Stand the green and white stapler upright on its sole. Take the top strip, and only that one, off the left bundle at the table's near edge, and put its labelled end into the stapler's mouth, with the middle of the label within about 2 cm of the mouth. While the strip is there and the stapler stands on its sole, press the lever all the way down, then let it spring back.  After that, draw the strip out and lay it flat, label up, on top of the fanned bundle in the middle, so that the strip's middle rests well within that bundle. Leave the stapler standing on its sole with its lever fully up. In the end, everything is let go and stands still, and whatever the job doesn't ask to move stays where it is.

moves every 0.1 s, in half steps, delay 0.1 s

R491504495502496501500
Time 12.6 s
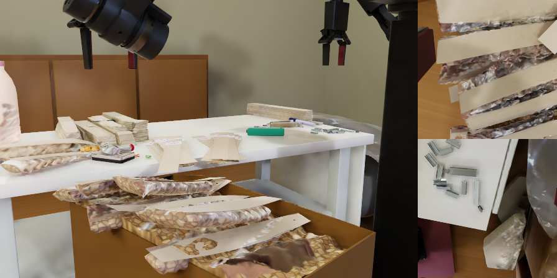C512 R613510611500600499576501564088e663479594 L453509449498600499576502565086e459481402

R485510490503492503500
R464520477505482507494
R448530465508474509494e517508493
R432538454511468512489e522512490
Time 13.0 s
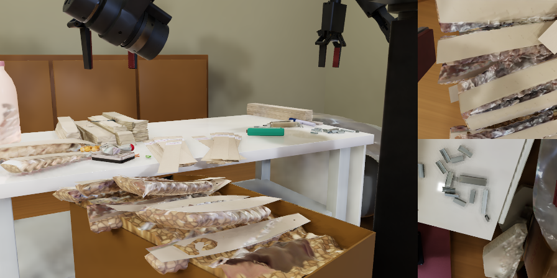C512 R607513608495600501571503570084e662481592 L453509449499600499576502565086e459481402

R423544448512460513493
R418546445514458515492
R417548443514460515495
R418548445514462515491
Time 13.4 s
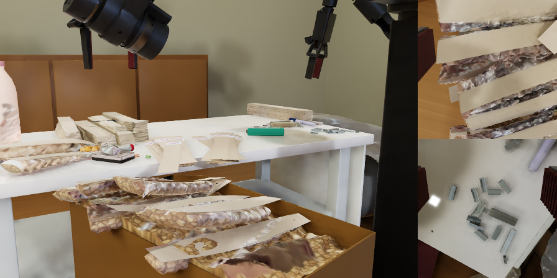C512 R589521599482598508549501587072e665484588 L453509449499600499576502565086e459481402

R420546443511460515494
R428544448511462512493e512508489
R437540453511470512500
R448532462508474509495
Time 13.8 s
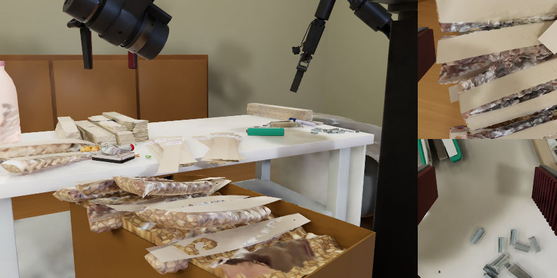C512 R572529589469594511523496597063e667486586 L453509449499600499576502565086e459481402

R460526467505480507500
R476518479505488504500
R486512485503492503500
R495506490e505492510
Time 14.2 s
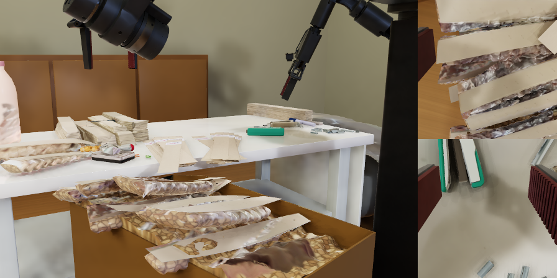C512 R564534583463592511511493599059e668488583 L453509449499600499576502565086e459481402

R502504494e504492511
R506504500
R503504497
R503502497
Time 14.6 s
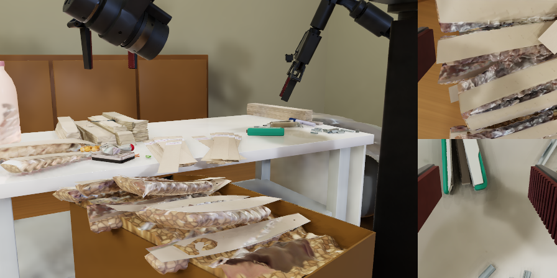C512 R564535583463592510510493599059e668487584 L453509449499600499576502565086e459481402

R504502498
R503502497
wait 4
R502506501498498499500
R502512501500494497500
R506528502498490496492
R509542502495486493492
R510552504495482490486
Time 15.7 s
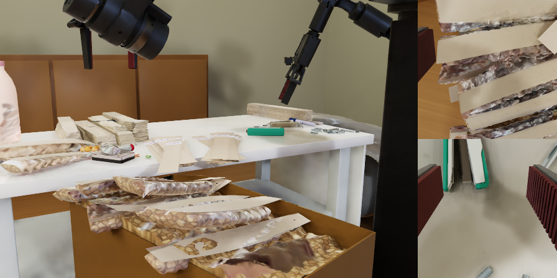C512 R564538583464593507503493600054e669486585 L453509449499600499576502565086e459481402

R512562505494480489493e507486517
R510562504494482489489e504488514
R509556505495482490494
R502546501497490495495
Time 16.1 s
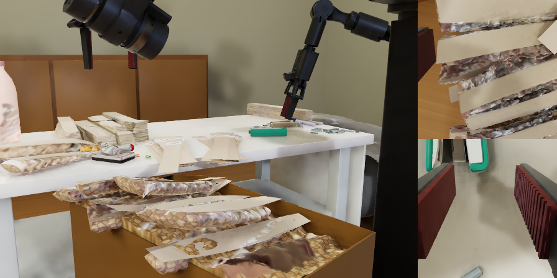C512 R567551583471596499488498599039e670485587 L453509449499600499576502565086e459481402

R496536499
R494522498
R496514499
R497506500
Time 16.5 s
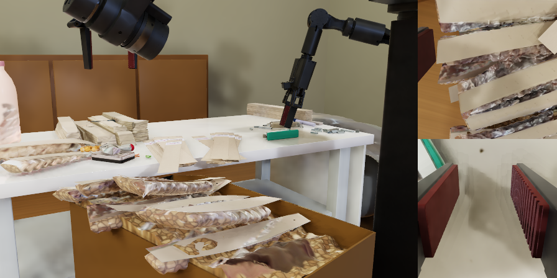C512 R566558584473596497486499599036e670485586 L453509449499600499576502565086e459481402

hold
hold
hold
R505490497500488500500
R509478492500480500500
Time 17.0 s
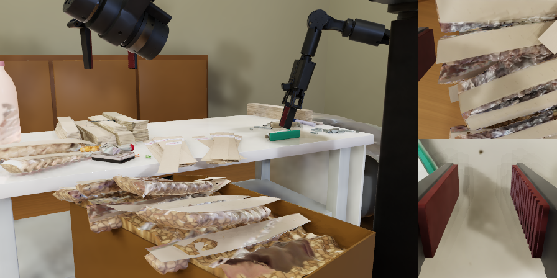C512 R566558583473596496484499599036e670485586 L453509449499600499576502565086e459481402

R514480491500472500500
R515486486500462500500
R515494486498462499500
R514498483498462499500
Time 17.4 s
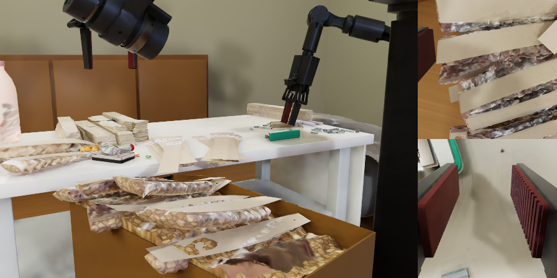C512 R568554580474596490460499592036e671482590 L453509449499600499576502565086e459481402

R513500482500464500500
R512502484500466500500
R506512487500476500500
R499520489498488499500
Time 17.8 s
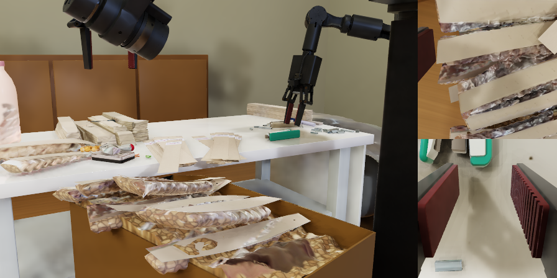C512 R571555577478596484437498578036e670479592 L453509449499600499576502565086e459481402

R497518492
R495512493
R497506497
hold
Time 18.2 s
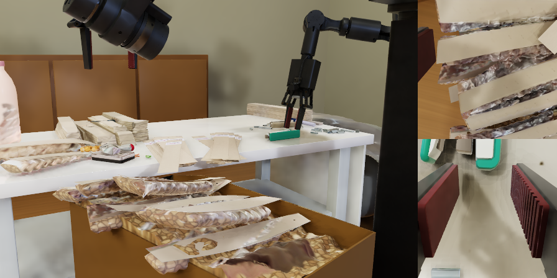C512 R571558576479596483434499575036e669480592 L453509449499600499576502565086e459481402

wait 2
R498502499
R498504499
R498510499
R498516499500496500500
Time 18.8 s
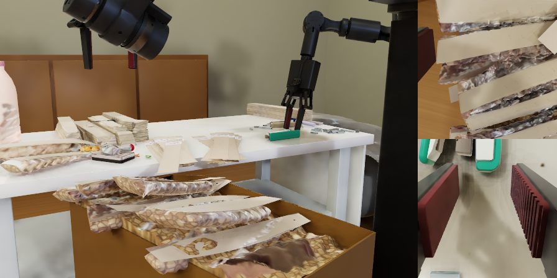C512 R570559575479596483434499575036e669480592 L453509449499600499576502565086e459481402

R497514497
R495512496
R495508496
R497504497
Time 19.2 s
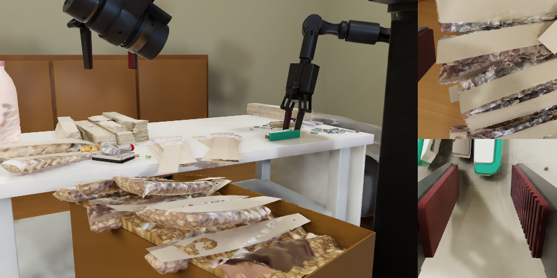C512 R570561575479596482433499574036e668481591 L453509449499600499576502565086e459481402

R498502499500500500464
R498502499500500500464
R500502500500500500476
R500500500500500500484
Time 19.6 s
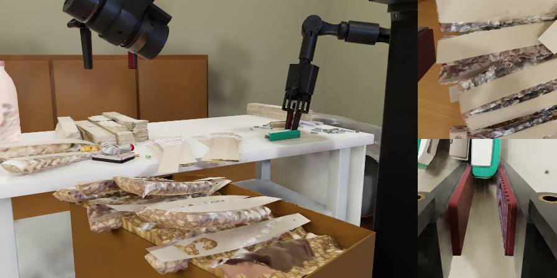C512 R569562575479596482433499574016e668481590 L453509449499600499576502565086e459481402

R500500500500500500484
R500500500500500500484
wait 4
R500492500 L489498504500498506500
R500484500 L479498506499498510500
R499470502504500501490 L453496512500494521500e468468467
R497460503507502504490 L433494519502492531500e460458460
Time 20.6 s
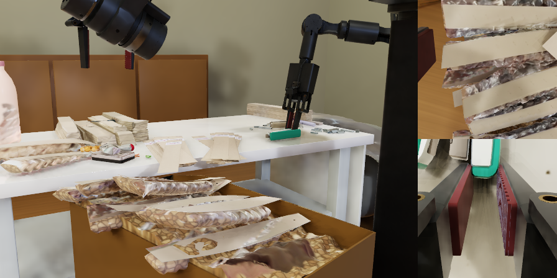C512 R570560574480596483433499574016e668481591 L450508450493600500574505567086e458479401

R489466509526504510490 L412486519501494541493
R483474514541508514490 L400480524502492547493
R481480513546508517490 L389464530504496554490
R480482514549508519490 L381450536504502562495
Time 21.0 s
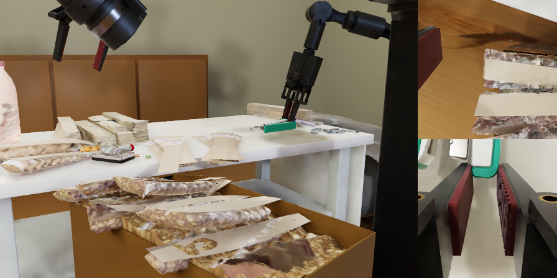C512 R566553578472596505439478576016e668481591 L431505456463593501566526571079e451471396

R478482510551508518490 L381428545505512571492
R479484508551508518490 L391414551502520574494
R476484509551508518490 L419408562499532574491
R478490504549510517490e467528447 L447406570496540571495
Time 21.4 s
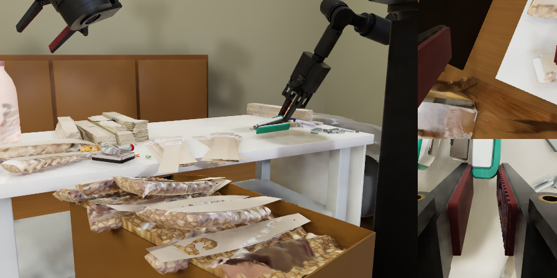C512 R563550581462583542449444565016e666487582 L408489466423563510552554566069e446462390

R479494503549510517490e464526444 L487420576493548566491e487462454
R479496506552508516490 L518436580487554560495e498474442
R479498506551508518490 L559472573481562552491
R478498504551508518490 L589506565475568547495
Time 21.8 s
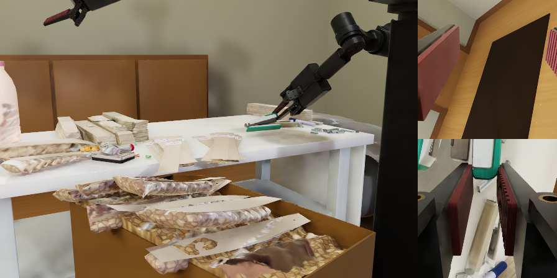C512 R559548584458556571464417543016e660493569 L407473484412523541541580543058e444454379

R483504504545508513490 L616554538474566536491
R485506502539508510490 L634594517465568531495e506418399
R489512501526506507490 L632624485460562524492
R494516500516502503490 L626636462460558518500
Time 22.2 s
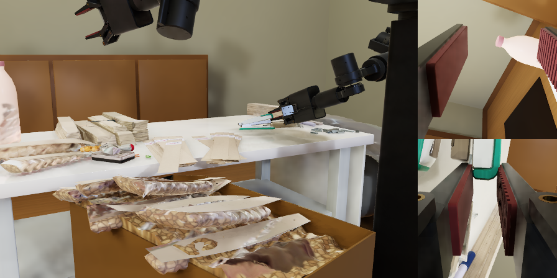C512 R556549586459528587475405518016e653497553 L432484492437515576531595507048e450450357

R497516500509500502490 L616638440460552513494
R500518500 L607638423461546511500
R498514499 L599636411464542505495e499442486
R500508500 L594632402465540501500
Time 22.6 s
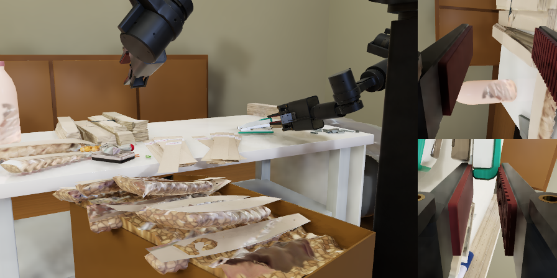C512 R555552586459522589476404513016e650498548 L457512481466533588519594472041e448432351

L587626388465538501495
L583622378465536501500
L572608385469530499500
L561590397473524498500
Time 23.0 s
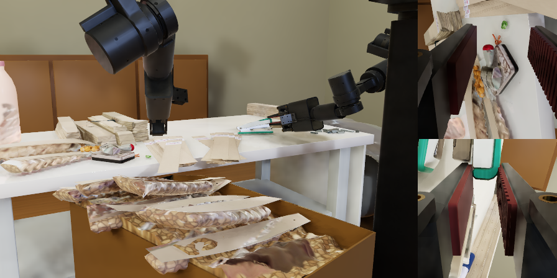C512 R555553586459521589477403513016e650498548 L475538458490554583508584446036e447424351

Re492496506 L541560429483518498500
Re491494508 L524536457490510499500
L511516481494504500500
L502504494
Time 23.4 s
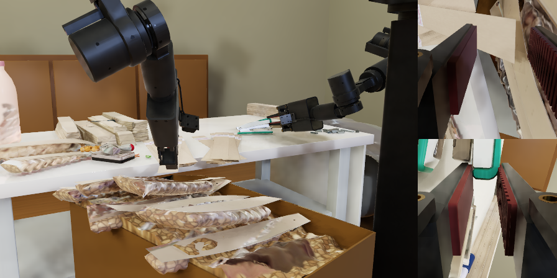C512 R555552585459522588477404513016e649497548 L483550445499564577502577436036e447423351

hold
hold
L502502504
R500502500 L502504507
R500502500498500499514 L502508513497500500495
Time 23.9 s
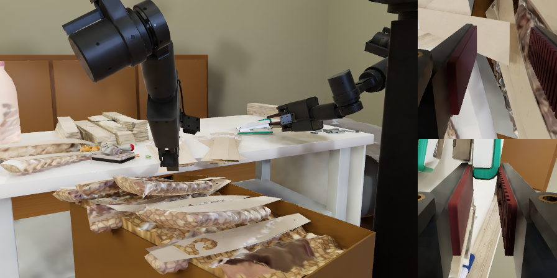C512 R555553585459522588477404513016e649497549 L483551444500565576501576435036e447424351

L503514518494500500495
R502502501500500500517 L503516524493498499494
R500502500500500500509 L503518527491496498500
R510498501500500500508 L503516527493496499500
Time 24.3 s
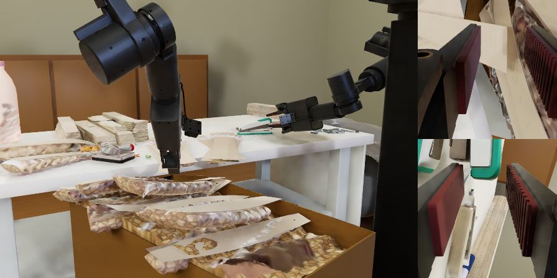C512 R554553586459522588477404513030e649497549 L484554447499568573501573432030e447426351

R521494503499500502505 L503514524e509526489
R523486504489502501506 L503512521e511524488
R519478503477504499500 L500512516
R509466502460504500506 L501512514
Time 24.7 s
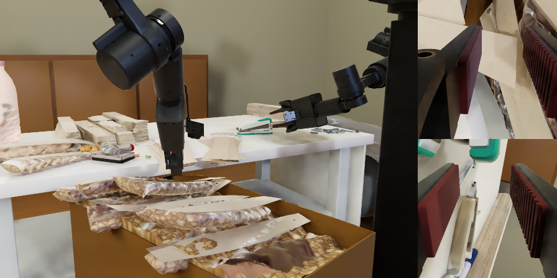C512 R558551585459527587476405518036e652497554 L485557452499570572502572430029e449431350

R503458503449506501505 L500510516
R496458502446508501509 L500508516
R490464496443508501508e494470564 L500506516
R484472500442508500513e491468562 L500504516
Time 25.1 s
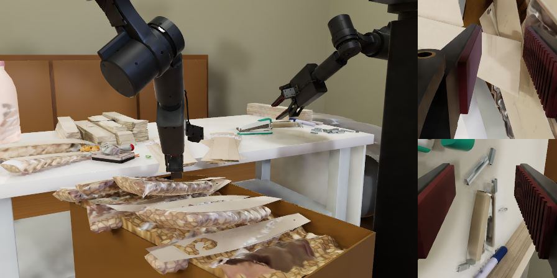C512 R559545585464558573476418553043e656494566 L484559455498570572502572430029e449435350

R480478501443508501510 L499502513
R480484498443508501515 L499502510e508510491
R480490498442508500511 L500502506e509508489
R480490498445508499516e493474542
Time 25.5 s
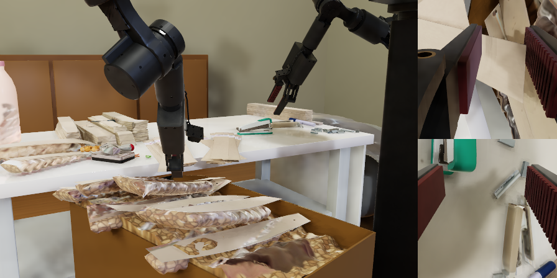C512 R555542583467584544478448583057e654489576 L484559458499570572502572430029e450437350

R480490498446510501511e491474537
R484492497453506499513
R486492498462506498508
R490494502476506500507
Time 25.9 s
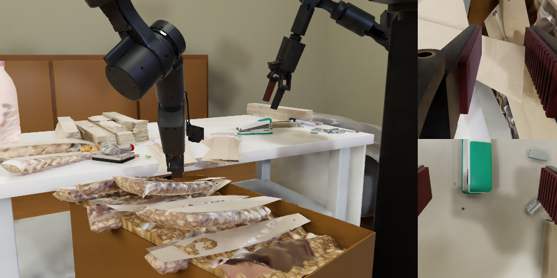C512 R552540582469594513482481597072e653485582 L484559458499570572502572430029e450437349

R494496500486502501500
R497498500493500499500
hold
hold
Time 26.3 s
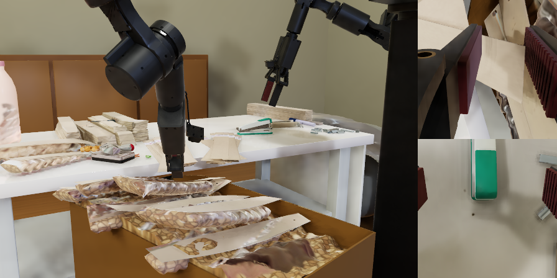C512 R551540582470595504484491598076e652484582 L484559458498570572502572430029e450437349

hold
hold
L500498500503500500500
L500496500506500500500
L500488497516500500490
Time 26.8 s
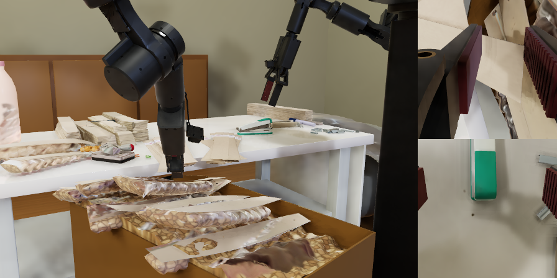C512 R551539582470595504484491598076e651484582 L484559458499569572503572431029e450437349

L500482497524500500490
L501480496527504502488
L500478494531502504495
L503474497533502502493
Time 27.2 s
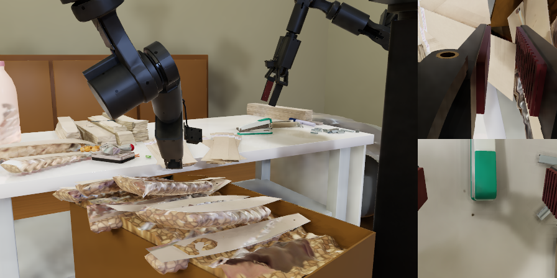C512 R551539582470595504484491598076e651484582 L483555458498555584503584445015e452440347

L505476497531502501500
L504474498530502502500
L506472502528500501500
L505472504524500500500
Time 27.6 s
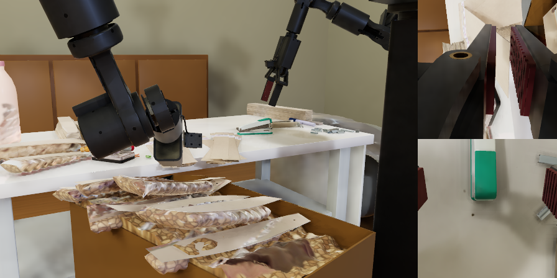C512 R551539582470595504484491598076e651484582 L483549457497535594502594465010e456447346

L505472504524502500500
L506466502520502499490
L506460502514502499490
L517460505511504499500
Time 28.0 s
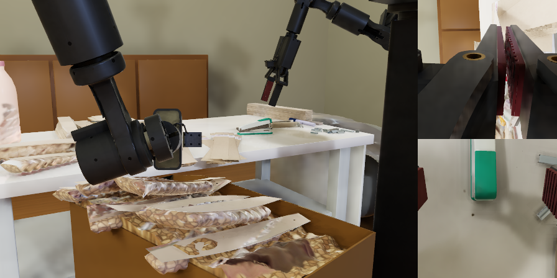C512 R551539582470595504484491598076e651484582 L483543458497520598501598480001e458453346

L527462508508504499500
L558480519504500498500
L583498527504498498500
L596508533504498495500
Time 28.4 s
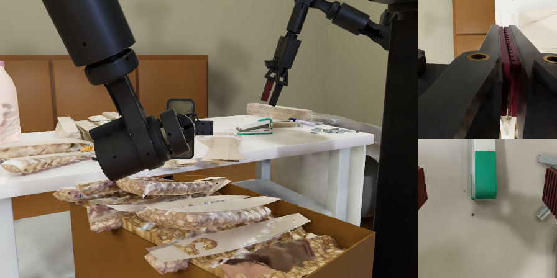C512 R551539582470595504484491598076e651484582 L491537462498515599499599485001e460455346

L602510536504498495500
L603510537504496495500
L605510538504496495500
L605510538e560572523
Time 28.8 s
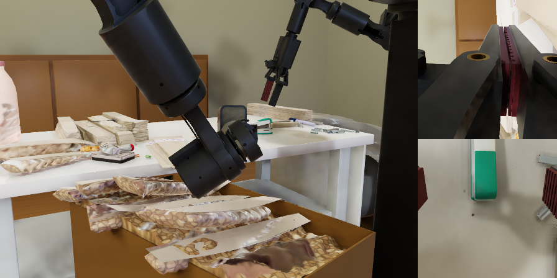C512 R551539582470595504484491598076e651484582 L512539469496513599500599487001e471469346

L603510537503498497500e561570527
L603510540505496497500
L602508539505496497500
L605508538
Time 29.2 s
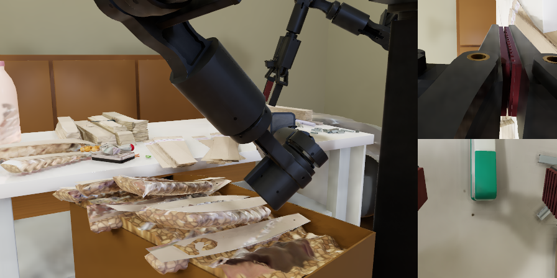C512 R551539582470595504484491598076e651484582 L532542477493511599500599489001e485483351

L605508538504498495500
L603508540505496497500
L602508539
L592510535503498497500e575538555
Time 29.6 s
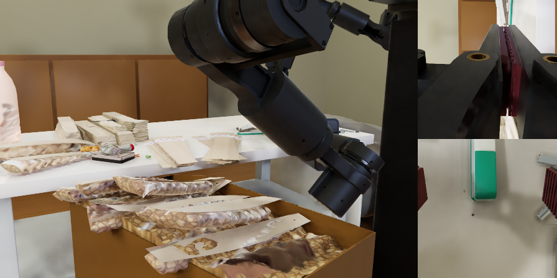C512 R551539582470595504484491598076e651484582 L553545484491509599501600491001e503494358

L580508536e566532558
L562510536504498498500
L543512530
L524516527
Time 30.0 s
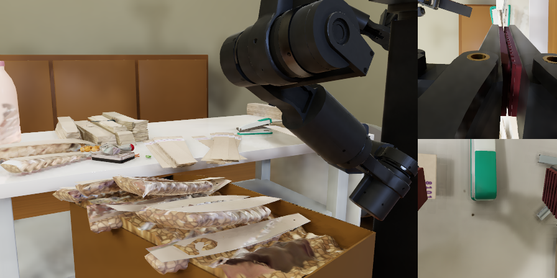C512 R551539582470595504484491598076e651484582 L567549491489508599501600492001e516499367

L510516525
L503514521
L500512518e498508530
L499508513e495506527
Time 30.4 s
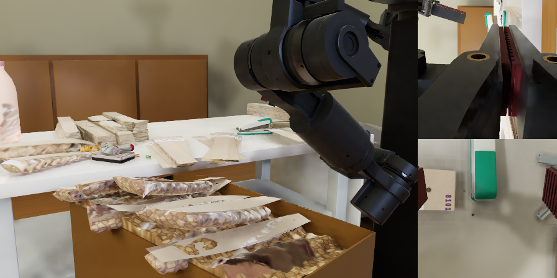C512 R551539582470595504484491598076e651484582 L568552496489508599502600492001e520501373

L503502508
L503500503
hold
L503496500
